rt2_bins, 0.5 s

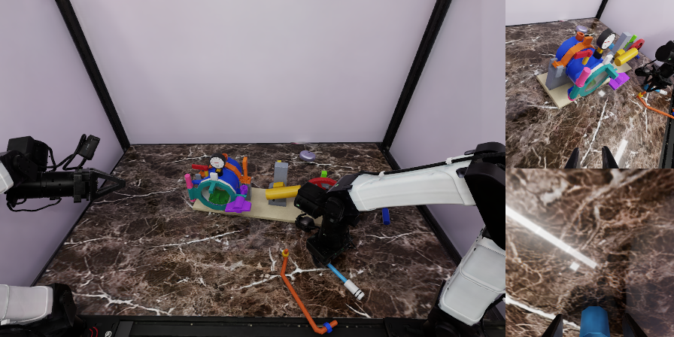R 181 -195 17, -1 1 -100, 58 -81 -2, 46. L 264 323 220, 43 -82 -38, -72 -56 41, 19. Camera -173 -25 634, 76 3 -65, 2 -100 -2

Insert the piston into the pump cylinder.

0 128 129 128 129 128 128 254 128 128 128 128 128 128 205
